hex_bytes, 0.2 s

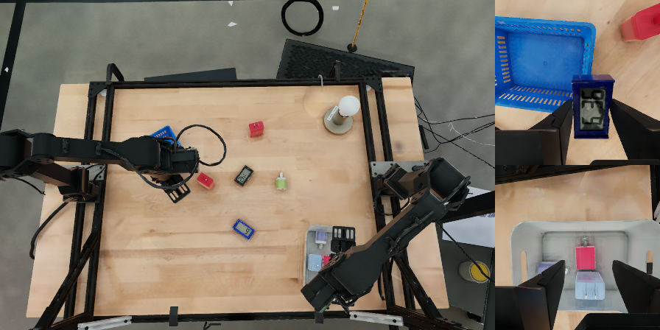R 252 871 -32, 26 97 0, -9 2 -100, 44. L -223 898 211, -4 100 8, 61 9 -79, 34. Camera 996, 1 97 26, 100 -1 0

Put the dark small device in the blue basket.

8008008008008008007329015C286C88F7F8883FFF
